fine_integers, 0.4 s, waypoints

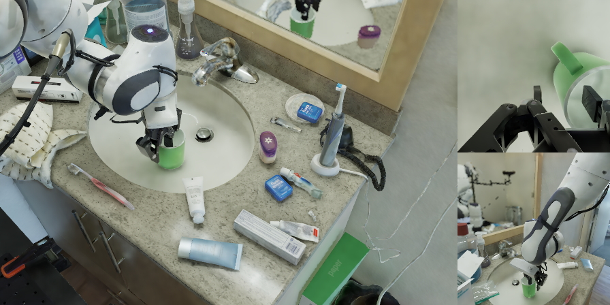R 547 125 -60, -7 0 -100, 98 18 -6, 50. Camera 132 -474 874, 44 41 -80, 68 -74 0
54650,12495,-5963,-19769,-23754,644,4964

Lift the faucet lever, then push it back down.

58569,12994,5830,-20664,-24261,-1058,5037
